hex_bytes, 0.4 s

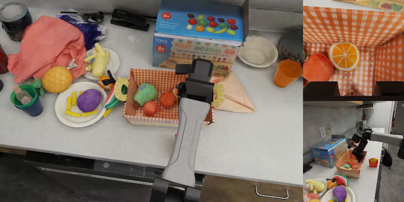R 116 740 379, 1 91 42, 100 -1 0, 16. Camera 769, 0 86 51, 100 0 0

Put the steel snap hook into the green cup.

7FB7FD7FF80880B802FFF
